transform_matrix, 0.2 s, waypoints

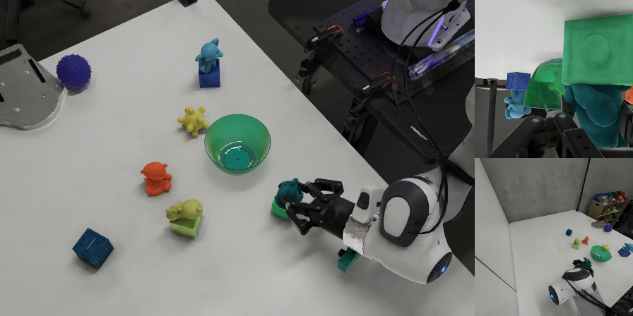R 483 157 75, 18 -90 -40, 98 21 -2, 43. Camera 858 491 1042, -29 -42 -86, -82 58 0
matrix: -0.106 0.977 0.184 0.483 0.389 0.211 -0.897 0.157 -0.915 -0.023 -0.403 0.075; gripper: 0.043

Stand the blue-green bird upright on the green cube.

matrix: -0.106 0.977 0.183 0.483 0.391 0.210 -0.896 0.157 -0.914 -0.024 -0.404 0.075; gripper: 0.083
